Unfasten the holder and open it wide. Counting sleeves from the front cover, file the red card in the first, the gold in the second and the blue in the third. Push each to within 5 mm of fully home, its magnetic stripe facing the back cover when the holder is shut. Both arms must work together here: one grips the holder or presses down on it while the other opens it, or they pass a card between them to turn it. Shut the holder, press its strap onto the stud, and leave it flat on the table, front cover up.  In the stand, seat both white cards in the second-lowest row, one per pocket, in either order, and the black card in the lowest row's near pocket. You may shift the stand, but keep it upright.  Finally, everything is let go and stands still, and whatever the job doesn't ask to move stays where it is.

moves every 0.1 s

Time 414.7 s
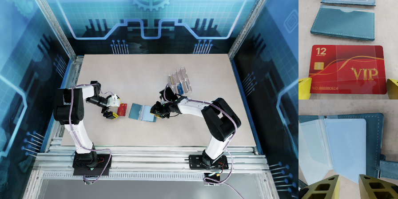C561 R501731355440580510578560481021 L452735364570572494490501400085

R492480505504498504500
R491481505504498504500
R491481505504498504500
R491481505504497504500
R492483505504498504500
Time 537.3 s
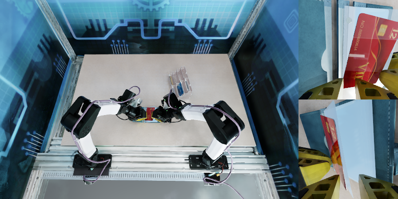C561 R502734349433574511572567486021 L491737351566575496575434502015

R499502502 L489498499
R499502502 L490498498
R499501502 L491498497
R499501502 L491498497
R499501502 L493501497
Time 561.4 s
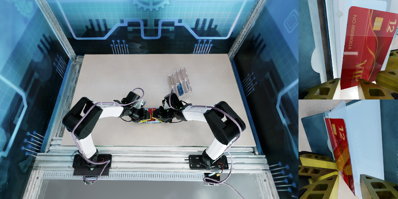C561 R503734349433573512572568486024 L496738348566575497575434501021

L502497495
L502497495
L502496496
L502497496
L502497496
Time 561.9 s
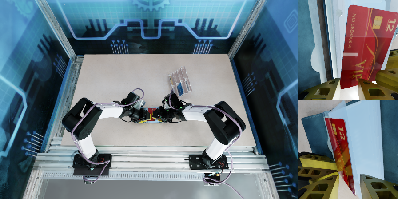C561 R503734349433573512572568487024 L496738348566576498576434500021

L502497496
L502497498
L502497499
L502497500
L501497500
L502497500
L501497500
L501497500
L501497500
L501497500
L501497500
L501497500
L501497500
L501497500
L501498500
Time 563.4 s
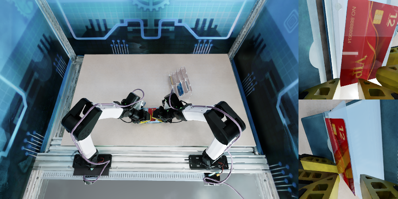C561 R503734349433573512572568487024 L496738347565576497576434500021

L501498501
L502498501
L501498501
L501498501
L501498502
L501498502
L496498501
L491498501
L492498501
L494499501
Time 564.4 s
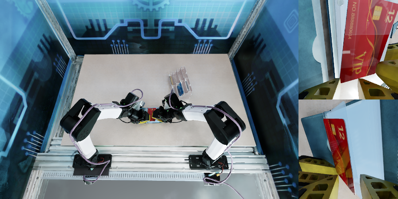C561 R503734349433573512572568487024 L495737346566575496575434501021

L490497505
L485493508
L481490511
L481490514503500501500
L479495516503500504500
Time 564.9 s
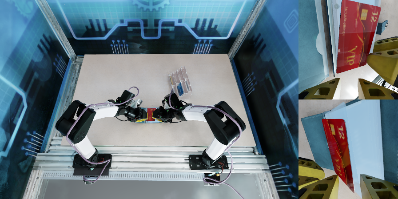C561 R503734349433573512572568487024 L492732347570571495571430501021

L478497517502500505500
L483499515503500506500
L487501512503499506500
L490504508503499506500
L491506508502499506500
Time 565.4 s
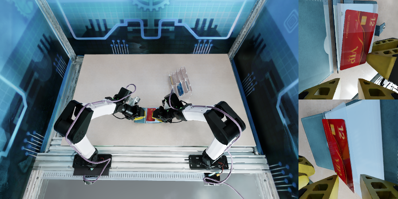C561 R503734349433573512572568487024 L489730349570571494571430501021

L491506509503499506500
L492506510503499506500
L492506510503498505500
L493507509502498505500
L494508505501498504500
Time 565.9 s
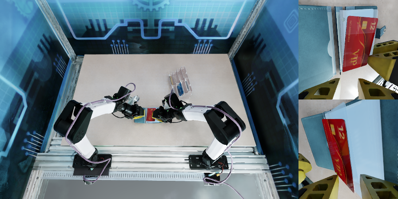C561 R503734349433573512572568487024 L488730351568573496573432499021

L496506503500499503500
L498506501
L499505500
L500504499
L500502499
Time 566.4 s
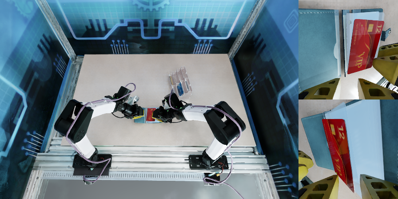C561 R503734349433573512572568487024 L487731351567575497575433499021

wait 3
R501497500
R501492501
R500492501
R500492501
R500492501
R500492501
R500492501
R500492501
R501492502
R501492502
R500492501
R500492501
R500492501
R500492501
R500492501
R500492501
R500488501
R499484501
R499484501
R499485501
R498485503
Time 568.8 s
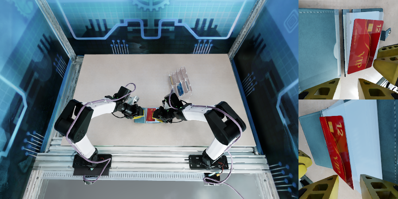C561 R504733349434574510573567485024 L487731351567574497574433499021

R498485504
R497487504503500501500
R497491504503500501500
R496494505503500502500
R496494506503500502500
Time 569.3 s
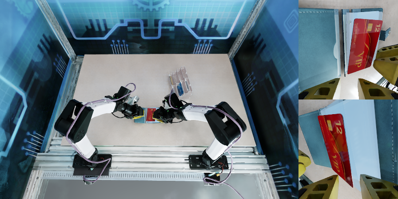C561 R504733348434575510573566485024 L487731351567574496574433499021

R496493505503500502500
R496494505503500502500
R496494505503500502500
R496494505503500502500
R496494505503500502500
R496494505503500502500
R496494505503500502500
R496494504503500502500
R496494504503500502500
R496494504503500502500
R495491505
R494488506
R494488506
R494488506
R494488504
R494488503
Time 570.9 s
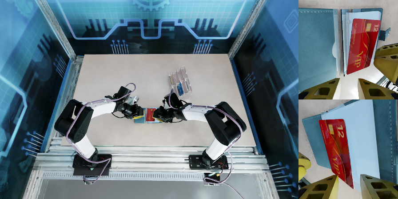C561 R504733349435575512574566485025 L487731351567574496574433499021

R494488503
R494489503
R495491502
R497494500
R498497498
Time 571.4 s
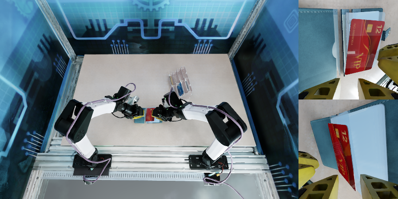C561 R503731351434574513573567487025 L487731351567574496574433499021

R499499498
R499499498
R499499498
hold
hold
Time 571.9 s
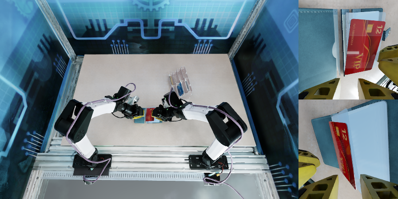C561 R503731350434574512572568486025 L487731351567574496574433499021

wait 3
R500502501
R499503502
R498504503
R497505504
R497505508500499499500
R498506512500497499500
R499508515499495499500
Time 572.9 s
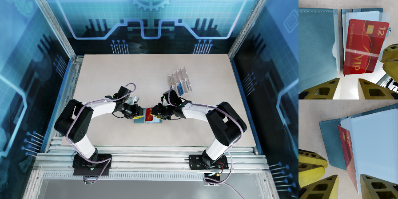C561 R501728352432572513571569489025 L487731351567574496574433499021

R502513514498494498500
R506516513497494497500
R507516512497494497500
R507516512498493497500
R507516512498493497500
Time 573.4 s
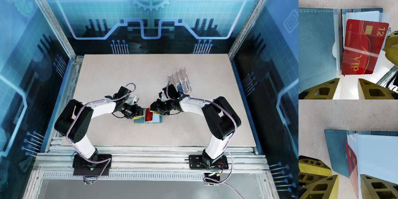C561 R500728358431572508572569494025 L487731351567574496574433499021

R507516511498493497500
R507516509497494497500
R507516506497495497500
R507517506497495497500
R508517506497495497500
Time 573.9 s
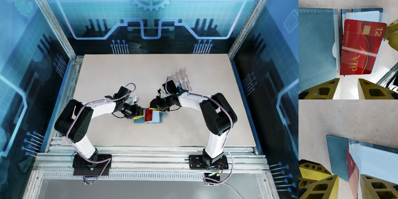C561 R500728362431572504572569499025 L487731351567574496574433499021

R508517508497495497500
R508517505496497498500
R508517502496498498500
R508518499496498498500
R507517499496499497500
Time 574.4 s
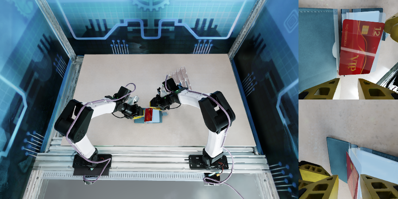C561 R500728364431572502572569501025 L487731351567574496574433499021

R507517500496499497500
R507517501497500498500
R506515500497500498500
R504509499
R502504498
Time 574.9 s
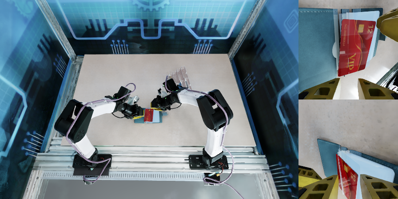C561 R501732364432574500574568499025 L487731351567574496574433499021

R501502498
R501502498
R501502498
R501502498
R501502498
R501502498
R501502499
R501502499
R501502499
R501501499
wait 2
R508498499 L500500500500500500540
R516495500 L500500500500500500540
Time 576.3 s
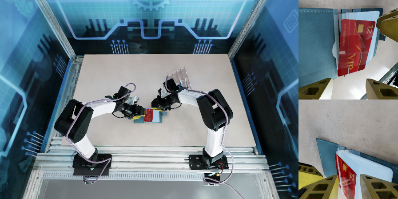C561 R502732364433574499574567499025 L487731351567574496574433499049

R524495494 L501495501500497506540
R527493488 L501490501500494511525
R527490482502498501500 L503485501500491516515
R527487481504498501500 L507479502502491518500
R527488481503498501500 L510477503503490519500
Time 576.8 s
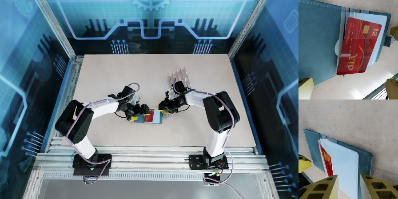C561 R514733360433574499574567496025 L489730351557582499582443505083

R526488481503498501500 L510480503503488520500
R517488487503498501500 L509488502502487522500
R508489492504497501500 L507495501501487523500
R501489497504497501500 L504505501501487524500
R499489499504498501500 L500513500500486525500
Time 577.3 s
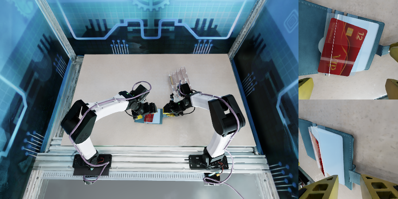C561 R519733356433574498574567497025 L495728351539592505591460513083

R498488500504499501500 L496514500500488522500
R498488500503499501500 L495511501501490518500
R498490500503499501500 L495507502502492515500
R499494499 L495502502503494511500
R499497499 L497502502503497508500
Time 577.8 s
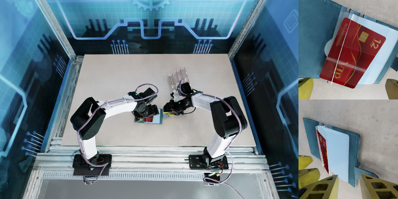C561 R519730356432574500574568499025 L496733350525597507594474522083

L497502502503498506500
L498505501503499506500
L498506500502499506500
L498505500502500505500
L498503500503500505500
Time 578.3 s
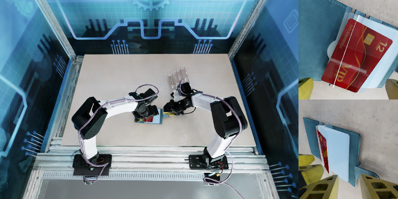C561 R519730356433574500574567499025 L495734350523597507594476524083

L498501501503500505500
L499501501503500504500
L499501500503500504500
L499501500503500504500
L499501500502500504500
L498500501501500503500
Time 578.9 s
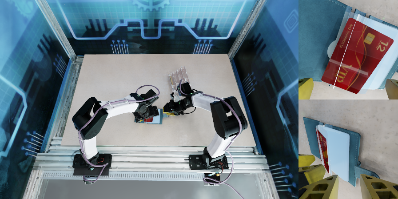C561 R519730356432574500574568499025 L495735350521597509595478523083

L498499502
L500497502
L501497501
L501497501
hold
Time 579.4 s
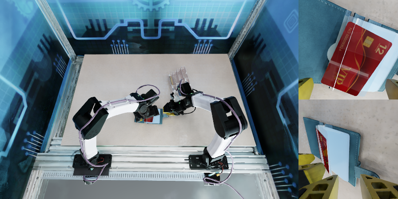C561 R519730356432574500574568499025 L495735351520597510595478523083

hold
hold
hold
hold
hold
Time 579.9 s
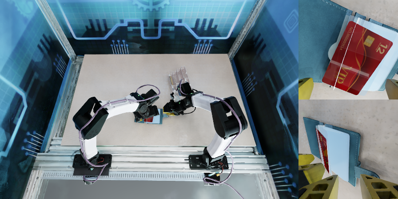C561 R519730356432574500574568499025 L495735351519598510595479523083

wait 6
L501501498500502499500
L501502497499504499500
L501503495498506499500
L502503494498508499500
L502504493497509500500
L502505492497510500500
L501504493497508500500
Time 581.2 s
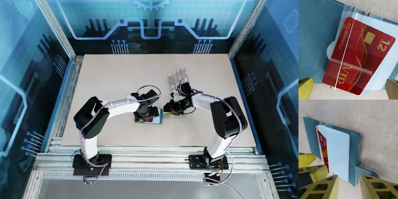C561 R519730356432574500574568499025 L495736350519598507596480518083

L501502495498506499500
L501501496499505499500
L502503497499504499500
L502504497499503499500
L502506497499503499500
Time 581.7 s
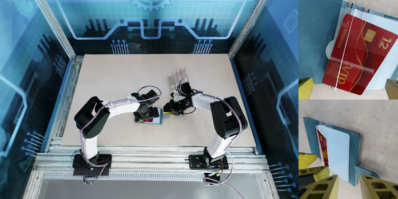C561 R519730356432574500574568499025 L495736349519598506597480515083

L503506497499503499500
L503506497499503499500
L503505497500503498500
L503503498500503498500
L503502497500503498500
L503502497500503498500
L503502497500503498500
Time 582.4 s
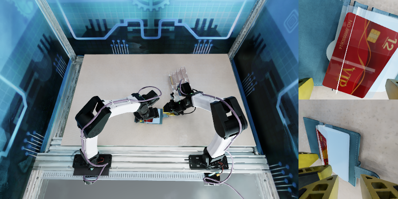C561 R519730356432574500574568499025 L495737349519598505597481515083

L502503498
L501503498
L500503497
L499502497
L499501498
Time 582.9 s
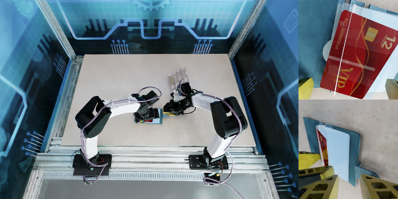C561 R519730356432574500574568499025 L496738349520598504597479513083

hold
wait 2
L500500499500500500495
L500499499500500500495
L500499499500499500491
L501499500500499500491
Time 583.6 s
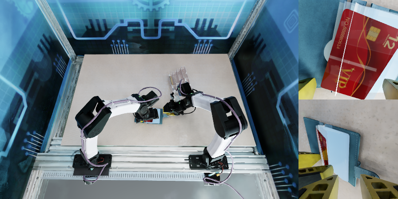C561 R519730356432574500574568499025 L495738348520598504597480513075

L501499500500499500491
L500499501500499500491
L500499501500499500491
L499499501500499500491
L499499501500499500495
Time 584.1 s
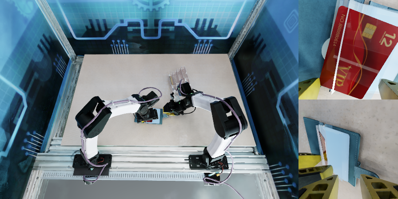C561 R519730356432574500574568499025 L496738348520598504597480512068

L499499501500499500495
L499499501500499500495
L499499501500499500506
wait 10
L501499501500500500490
hold
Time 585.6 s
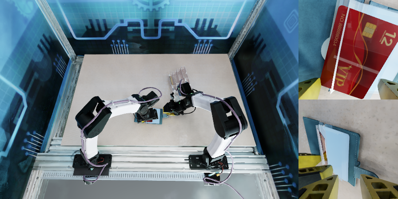C561 R519730356432574500574568499025 L496738348520598504597479513066

hold
hold
hold
hold
hold
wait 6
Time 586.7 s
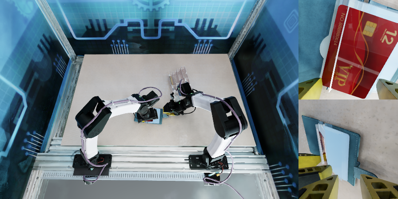C561 R519730356432574500574568499025 L496738348521598504597479513063

hold
hold
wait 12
L500499500500500500514
L500497500500500500511
L501497500500500500507
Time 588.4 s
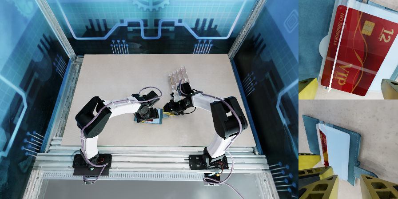C561 R519730356432574500574568499025 L497738349521598504597479513073

L500498500
L498493499
L495488499
L494482499
L494477499
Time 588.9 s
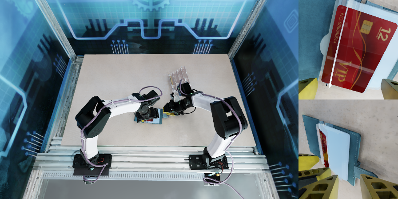C561 R519730356432574500574568499025 L496736348520598503597480513073

L491475501505507497500
L489472502511513494500
L486474503515518493500
L483481502516521493500
L485487506517522492500
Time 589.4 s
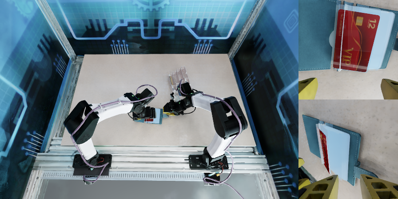C561 R519730356432574500574568499025 L492729348526596510597475496073

L486488509519523491500
L487487511520524490500
L490486510520525489500
L492486511521525489500
L493487510521526488500
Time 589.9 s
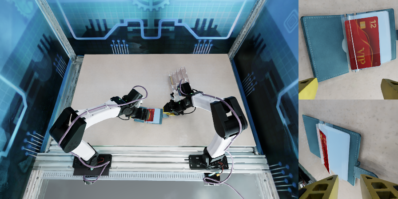C561 R519730356432574500574568499025 L484726351537591518590470468073

L493488510521526488500
L493487510521526488500
L494487510522527488500
L494487509522527487500
R492500499500502500500 L494487508523528487500
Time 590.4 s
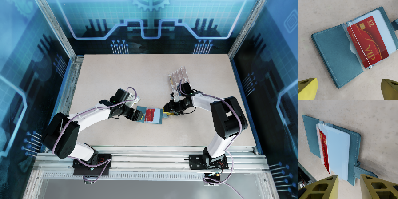C561 R519730356432574500574568499025 L478726354551583522575470441073

R483500497500504500500 L494487507523528487500
R476500496500505500500 L495486506524528487500
R472499500502506500500 L495486506524529487500
R473498506504508500500 L495486504524528487500
R476498508505509500500 L496488503523527488500
